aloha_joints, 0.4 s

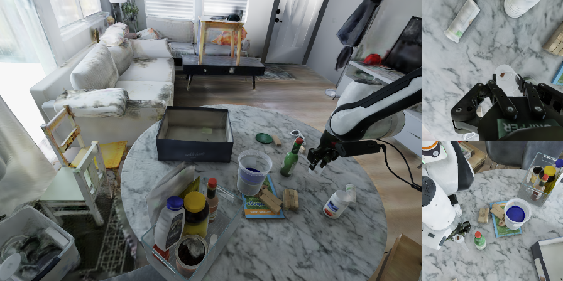R joints -24 15 -2 -134 3 151 -3, 469 -233 78, 2 0 -100, 44 90 1, 45. Camera 339 478 607, 57 -55 -61, -65 -75 8
[-0.416, 0.254, -0.042, -2.342, 0.051, 2.639, -0.057, 0.51]

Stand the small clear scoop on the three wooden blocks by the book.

[-0.408, 0.233, -0.054, -2.357, 0.038, 2.615, -0.053, 0.06]
